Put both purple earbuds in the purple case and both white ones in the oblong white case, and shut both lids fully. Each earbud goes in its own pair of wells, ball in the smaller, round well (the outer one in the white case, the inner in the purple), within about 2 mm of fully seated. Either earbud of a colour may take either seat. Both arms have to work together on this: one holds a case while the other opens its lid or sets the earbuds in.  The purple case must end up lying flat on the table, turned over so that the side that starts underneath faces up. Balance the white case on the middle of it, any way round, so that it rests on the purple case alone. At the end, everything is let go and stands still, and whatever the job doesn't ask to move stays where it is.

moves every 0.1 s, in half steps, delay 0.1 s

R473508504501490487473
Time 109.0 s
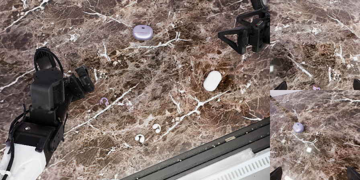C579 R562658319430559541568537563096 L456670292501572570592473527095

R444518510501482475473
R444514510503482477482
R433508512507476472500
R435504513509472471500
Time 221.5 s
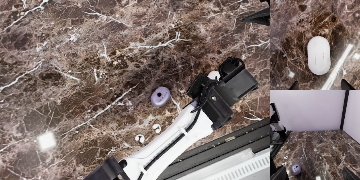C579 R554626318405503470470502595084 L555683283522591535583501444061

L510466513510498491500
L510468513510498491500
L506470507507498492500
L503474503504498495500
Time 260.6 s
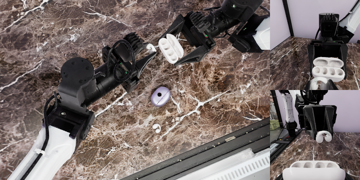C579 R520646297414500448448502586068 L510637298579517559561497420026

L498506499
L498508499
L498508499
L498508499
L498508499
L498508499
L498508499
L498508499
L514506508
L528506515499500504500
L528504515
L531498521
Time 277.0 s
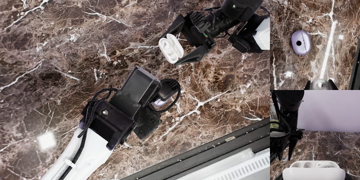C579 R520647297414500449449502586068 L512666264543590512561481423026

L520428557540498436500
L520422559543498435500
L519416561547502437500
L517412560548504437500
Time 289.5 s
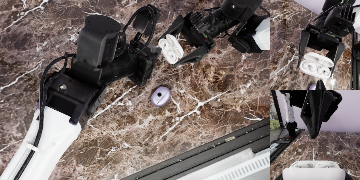C579 R519647297415500448448502585068 L515636296572556542568457441000

L501506498381414431500
L501506498381414431500
L512506507405430462500
L525504514427450495500
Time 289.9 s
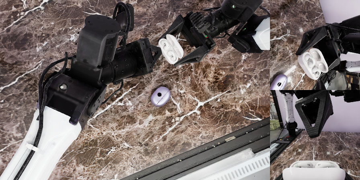C579 R519647297415500448448502585068 L515636296572556541560420502000

L534504524444470521500
L535522520450478538500
L525552512457484537500
L519568507463486533500
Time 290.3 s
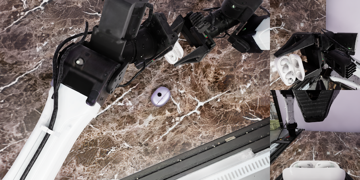C579 R519647297415500448448502585068 L524628302568563538557422526000

L512574503473490526500
L513560510481492521500
L510554508488494515500
L505550509493494512500
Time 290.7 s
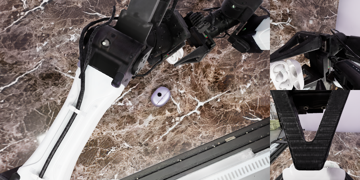C579 R519647297415500448448502585068 L529634304562572533562430535000

L497552503493494512500
L495554502496494511500
L492550503496496511500
L490538503499496508500
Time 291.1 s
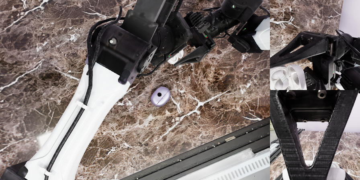C579 R519647297415500448448502585068 L529638303560574531563433538000

L487514501502496505500
L482512497502496505500
L475500492502496505500
L469498486502496507500
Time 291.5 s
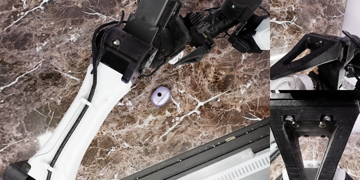C579 R519647297415500448448502585068 L530642304560574531564433538000

L468498483500498506500
L465500484500498506500
L464502488499498508500
L463502490502498507500
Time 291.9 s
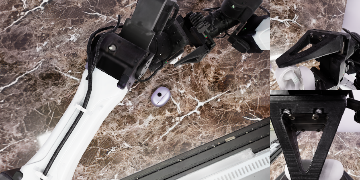C579 R519647297415500448448502585068 L528641301560574531563433538000

L463504490502498507500
L464502488502498507500
L466492493505500504500
L465494495505500504500
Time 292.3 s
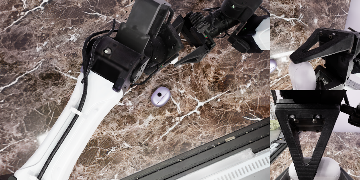C579 R519647297415500448448502585068 L526642299559575530564434540000

L465498495505500504500
L464500492502500505500
L461504489502500507500
L456506485500498506500
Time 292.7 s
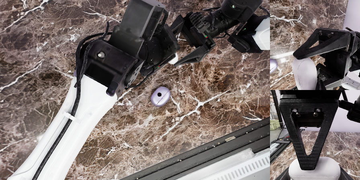C579 R519647297415500448448502585068 L524641299560574531563433538000

L453510483507498494500
L450514480514498482500
L451516483517498472500
L462510492521498469500
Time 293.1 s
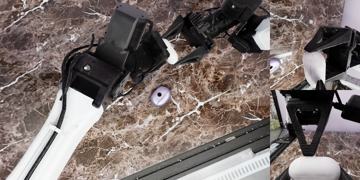C579 R519647297415500448448502585068 L518643295563570533560429537000

L484484509528500466500
L491470512531502465500
L492464510531502465500
L489466506529500464500
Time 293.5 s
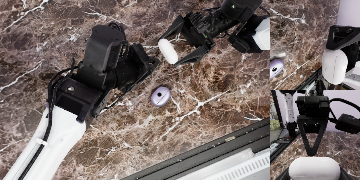C579 R519647297415500448448502585068 L514646293571559538549419533000

L489470506524500471500
L493470508520500478500
L496468509516500487500
L495474507512500492500
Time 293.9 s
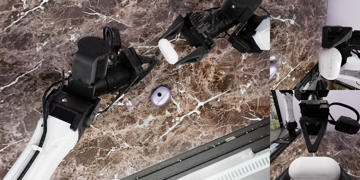C579 R519647297415500448448502585068 L513645293578547542539412526000

L494482504508498497500
L493488502
L491494501
L491494501
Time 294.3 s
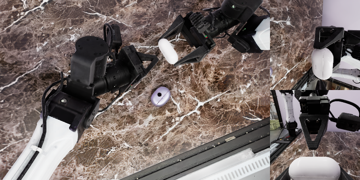C579 R519647297415500448448502585068 L514643294579543543537410523000

L493498502
L495500502
L497504501
L499504502
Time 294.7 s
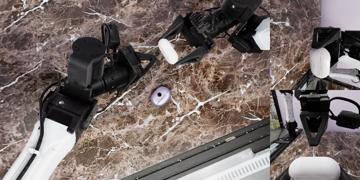C579 R519647297415500448448502585068 L513642294579542544536409522000

hold
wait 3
R501508492496510490490 L481480514
R500518485492518477490 L463460524
R500518483492518476490 L463458524
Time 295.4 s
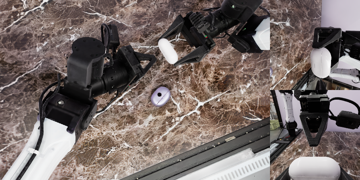C579 R519647297414501449450503586068 L512642294578543545536410523000

R503524477495518470490 L462442526
R500536472496518466490 L465442518500508500500
R502548473494518461490 L466442516498510499500
R505554470495516457490 L459440522498510499500
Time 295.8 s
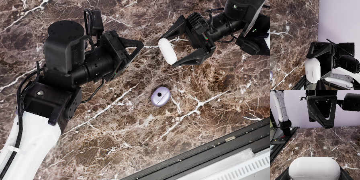C579 R519646296410509458459508591068 L504632300577541549535409522000

R507554471499514454490 L457450522493510502500
R508552473501512455490 L464462520490512503500
R507548471506512451490 L479490509488512502500
R505540472512510449490 L497516497487512501500
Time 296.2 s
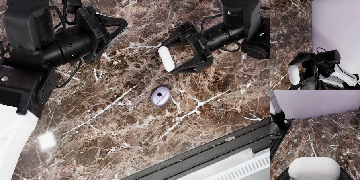C579 R519651293410525465468516593068 L495619306577539551534408519000

R507536471517506446490 L509532488487510501500
R512538470518504443490 L514528493488510502500
R516544470521500442490 L512524496491508501500
R521548469522498440490 L512522496491508501500
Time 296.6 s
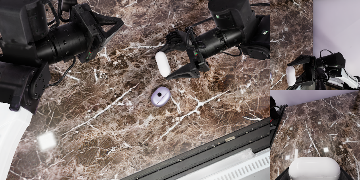C579 R518654291416547471475514596068 L494620305577541548535409521000

R523548468522494440490 L512516498494508500500
R525554469522492438490 L510506497
R526564472521490435490 L507494498
R531570471522486433490 L503490499
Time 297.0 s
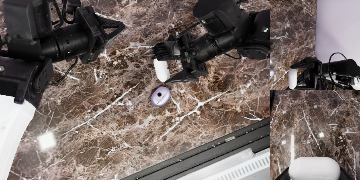C579 R517654288429567478477508597068 L495623305579543544536410524000

R533566470521484435490 L502492501
R535558471523482436490
R537552472524478439490
R537550472524476439490
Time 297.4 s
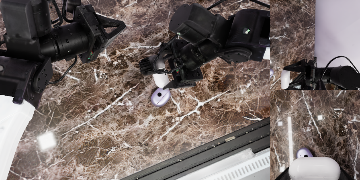C579 R517659286449584483473503596068 L495622305579542544536409523000

R541550473524474439490
R542550476522474438490
R544548476522472438490
R546544477522472440490
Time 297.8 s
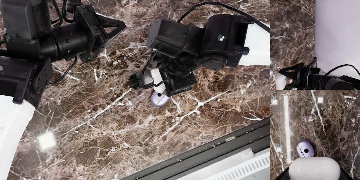C579 R517663283470595490463498593068 L495622305579542544536409523000

R547542478519476447490
R549540480513480456490
R547538484510484463490
R539534488508484469490
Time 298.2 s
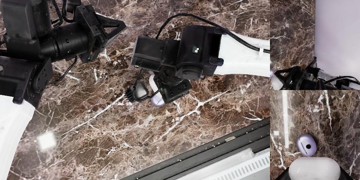C579 R518667282487599497454497589068 L495622305579542544536409523000

R531534487507486471490
R527530485504488474490
R526524484503490477490
R527520485501492481490
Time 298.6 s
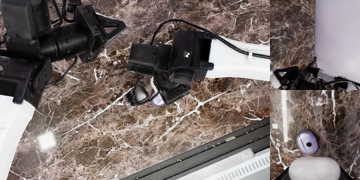C579 R519669282494600500451497587068 L495622305579542544536409523000

R527514487500492485490
R525514486500492485490
R526514484500494485490
R523514485499494487490
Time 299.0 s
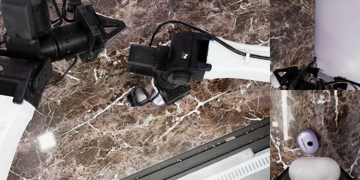C579 R520670281497600500449498586068 L495622305579542544536409523000

R517512490500496489490
R510510496498498493490
R506508500
R504504501
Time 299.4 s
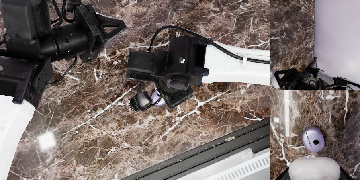C579 R522671280502600500447501585068 L495622305579542544536409522000

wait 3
R497516497
R494530493
R495532491
R490534492
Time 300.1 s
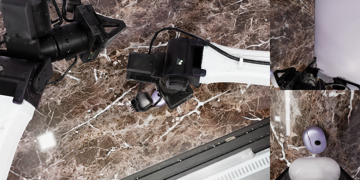C579 R524674279504600500447503585068 L495622305579542544535409523000

R484532492
R487534490
R487532490
R486530492
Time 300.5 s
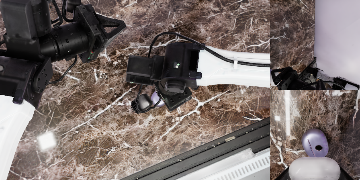C579 R523677279504600500447502585068 L495622305579542544535409523000

R488528493
R488522493
R490522494
R490522494
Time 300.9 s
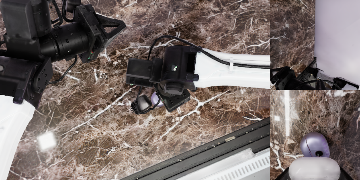C579 R523680279503600500447502585068 L495622305579542544536409523000

R491520494
R494518493
R491512494
R491510494
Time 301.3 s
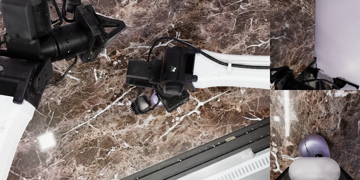C579 R523682279503600500447502585068 L495622305579542544536409523000

R491508494
R491508494
R494508493
R498508495
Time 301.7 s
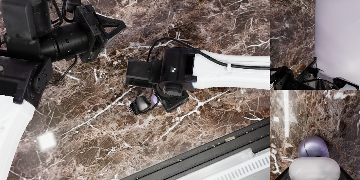C579 R522682278502600500447501585068 L495622305579542544536409523000

R499504497
hold
hold
hold
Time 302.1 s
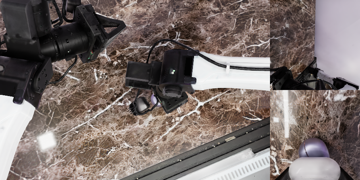C579 R522682278502600500447501585068 L495622305579542544536409523000

R500502500500500500514
R500502500500500500505
hold
R500498500500500500495
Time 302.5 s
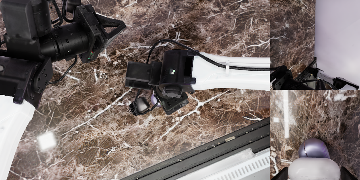C579 R522683278502600500447501585075 L495622305579542544536409523000

hold
hold
hold
R500498500500500500516
R500498500500500500516
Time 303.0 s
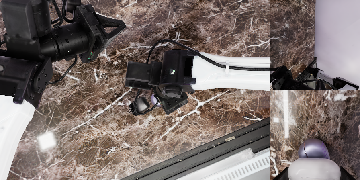C579 R522683278502600500447501585075 L495622305579542544536409523000

R500498500500500500511
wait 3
R500472500
R500446500
R500412500
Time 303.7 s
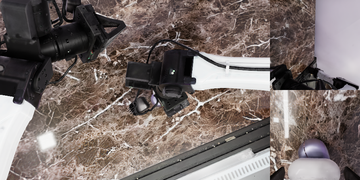C579 R521682278502600500447501585088 L495622305579542544536409523000

R502392501
R512420498
R519456497498500493500
R526494495498500488500
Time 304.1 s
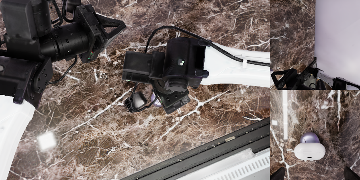C579 R519668279497600501448498585088 L495622305579542544536409523000

R519500497499500491500
R512500498
R507500498
R504500500
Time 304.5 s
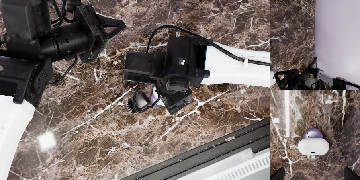C579 R521668278501600500448500585088 L495622305579542544536409523000

hold
hold
hold
hold
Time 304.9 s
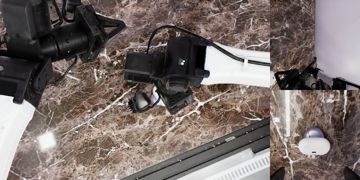C579 R521668278502600500448501585088 L495622305579542544536409523000

hold
hold
hold
hold
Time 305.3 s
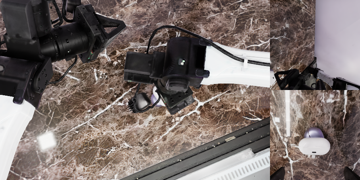C579 R521668278502600500448501585088 L495622305579542544536409523000

hold
hold
hold
hold
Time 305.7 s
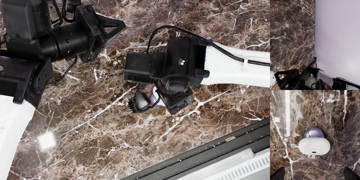C579 R521668278502600500448501585088 L495622305579542544536409523000

hold
hold
hold
hold
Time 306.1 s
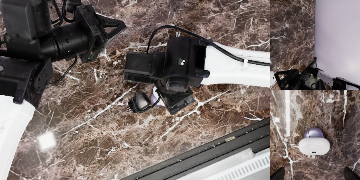C579 R521668278502600500448501585088 L495622305579542544536409523000

done
